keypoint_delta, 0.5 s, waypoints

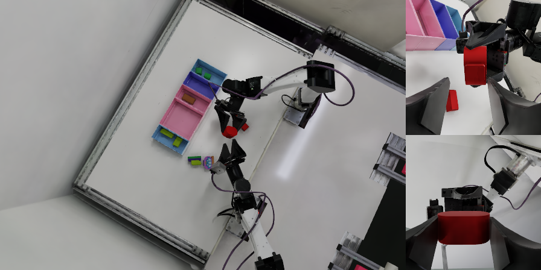R 109 1133 155, -39 36 -85, 80 59 -12, 63. L 109 1114 92, -37 4 93, 62 -73 28, 52. Camera 1336, 0 99 12, 100 0 0

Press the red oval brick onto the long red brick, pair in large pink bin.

R499499501511504496492491499 L500495503497498498502492502
